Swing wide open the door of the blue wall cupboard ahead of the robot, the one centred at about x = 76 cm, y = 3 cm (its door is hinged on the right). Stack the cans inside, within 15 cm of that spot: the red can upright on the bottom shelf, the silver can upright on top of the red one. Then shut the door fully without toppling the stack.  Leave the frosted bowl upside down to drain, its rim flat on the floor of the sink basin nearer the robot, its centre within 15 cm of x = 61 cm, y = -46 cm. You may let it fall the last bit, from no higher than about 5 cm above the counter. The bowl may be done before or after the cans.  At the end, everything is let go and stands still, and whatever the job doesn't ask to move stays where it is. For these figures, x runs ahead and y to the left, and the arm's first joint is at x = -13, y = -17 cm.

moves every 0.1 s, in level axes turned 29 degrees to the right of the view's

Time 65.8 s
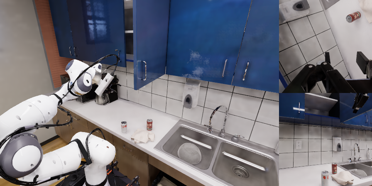C513 R392474372526555579458580458054e405478211

R481523532505502484507
R485518527504502487500
R484519528505502487507
R482519529505502486507
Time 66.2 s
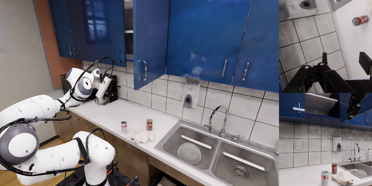C513 R387481379534548581470587461062e397476214

R478523532506502484506
R482519526505502487500
R482520528504502487507
R481520529505501486507
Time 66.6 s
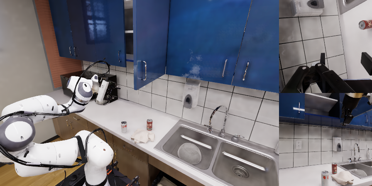C513 R383488385540540582481592464065e387475218

R476523532505500485507
R480518527504500488500
R481519529503501488507
R480520531502500487507
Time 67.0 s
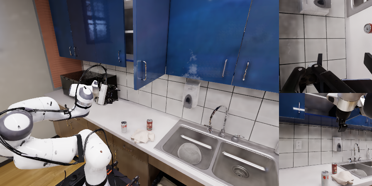C513 R378496392546531583495594468073e375477224

R477525535502500485505
R480520530501500488500
R484522531500500488505
R486522532498500488505
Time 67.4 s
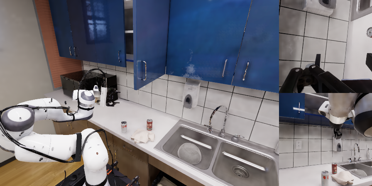C513 R375505400550524583510594467080e362480233

R487527535497500486505
R488522530497500489500
R492524532495500490500
R495525532493500490500
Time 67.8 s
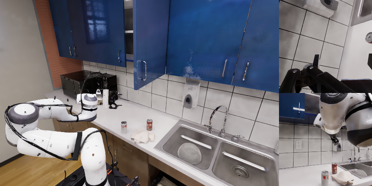C513 R375512407554521582521591463083e354483240

R497530535491499488500
R495523528492499491500
R499524529490499492500
R502525529487500491500
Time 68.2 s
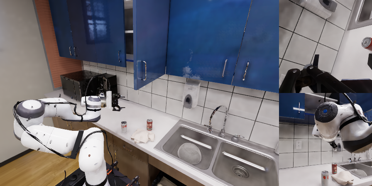C513 R377520414557520580530585457083e348484250

R504528530485500491500
R508531532482500491500
R512531533481501491500
R511528530482501492500
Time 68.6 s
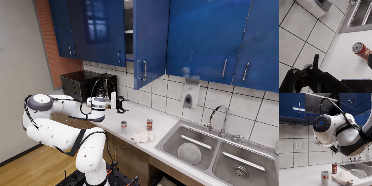C513 R382530421561525575538574445083e345481262

R512529530481501493500
R513529530480502493500
R512526527482502493500
R512526528482502493500
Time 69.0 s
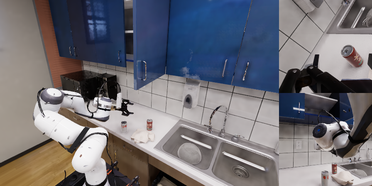C513 R389540428565533569542560432083e345477276

R513525529481502492500
R512523527482502492500
R513523529482502492500
R513523530482502492500
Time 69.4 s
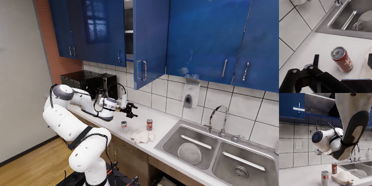C513 R397551436570539560545541421083e347476292

R511520528483502493500
R512520529483502492500
R512519529483502492500
R511517527484502493500
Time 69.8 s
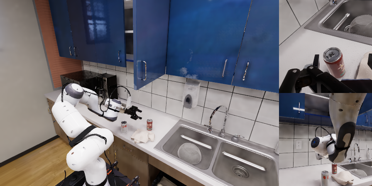C513 R403559441574541553546525415083e349477304

R505510522489502495500
R503506519491502496500
R500504517492502496500
R499504515492502496500
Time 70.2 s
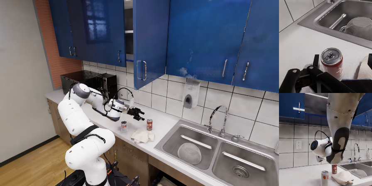C513 R408565446577543547546512412083e352479313

R499504515493502497500
R500502514494502497500
R499500514496502497500
R499500513496501497500
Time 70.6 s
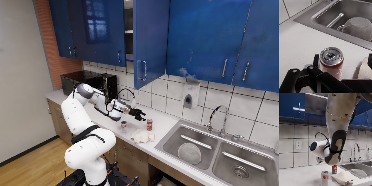C513 R410568448579545543545505411083e354480318

R498499512497501497500
R498500512497501497500
R497498511497502497500
R495496509498502498500
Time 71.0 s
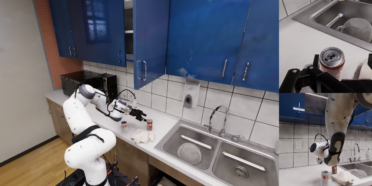C513 R412570450580544541545501411083e355482321

R494494508
R493493507
R493493506
R493493506
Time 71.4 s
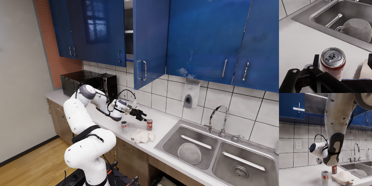C513 R411570451580544540545500411083e355482322

R494494506
R496496504
R499498502
hold
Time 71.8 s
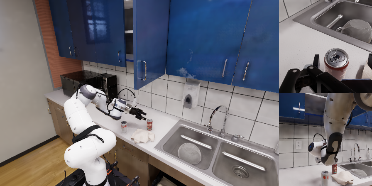C513 R410568452581544540544500410083e355482322

hold
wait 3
R504514503500498500500
R508527506500497500500
R508526506501497500500
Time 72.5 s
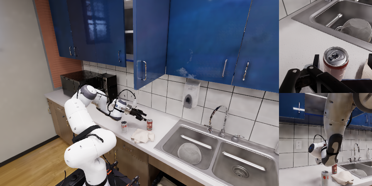C513 R411571452581544539544498410083e355484323

R510530510501496500500
R509529512502496501500
R507528513503496501500
R504520511504496501500
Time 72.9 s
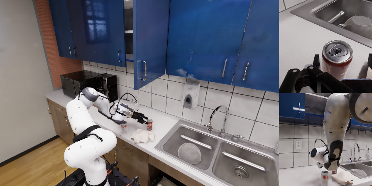C513 R415580453580544541547496412083e354489326

R504515511504497502500
R504512511504497502500
R505510511504498502500
R504508510504498502500
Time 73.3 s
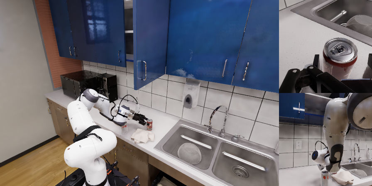C513 R417583455580543542548496412083e354492328

R504507510504498502500
R504506510503498502500
R503505509503499502500
R504504509503499502500
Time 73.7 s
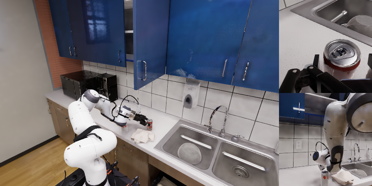C513 R418584456580543542548496413083e355493330

R505504510503499503500
R504504509503498503500
R502504507503498502500
R499503506503498502500
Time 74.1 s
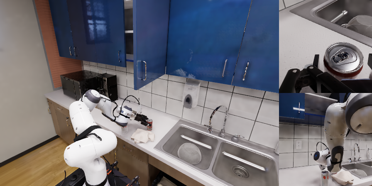C513 R420584457580543542548497412083e356494331

R497503505503498502500
R497502505503498502500
R497502505503498502460
R499501503503499501460
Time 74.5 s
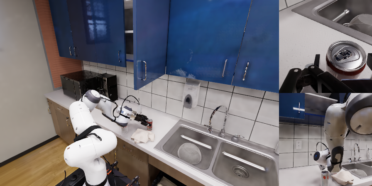C513 R420585458579544543549498413081e356494331

R500500502502500501460
R501499501501500500460
R501498501501500500460
R501498501500500500460
